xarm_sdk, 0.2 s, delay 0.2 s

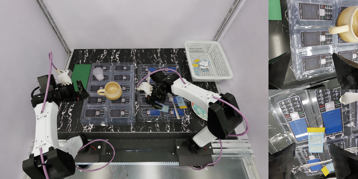R 241 -113 90, 7 31 -95, 96 -27 -2, 67. L 242 316 180, 65 -27 -71, -4 -95 32, 84. Camera -122 9 856, 51 2 -86, 1 -100 -2
right.set_servo_cartesian([240.6, -112.8, 89.8, -178.9, -18.3, 74.0])
right.set_gripper_position(680)
left.set_servo_cartesian([242.2, 315.9, 180.1, 155.9, -38.9, 13.3])
left.set_gripper_position(850)

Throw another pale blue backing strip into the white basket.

right.set_servo_cartesian([250.2, -103.9, 41.2, -179.5, -19.7, 74.2])
right.set_gripper_position(676)
left.set_servo_cartesian([242.3, 316.0, 180.3, 155.9, -39.0, 13.3])
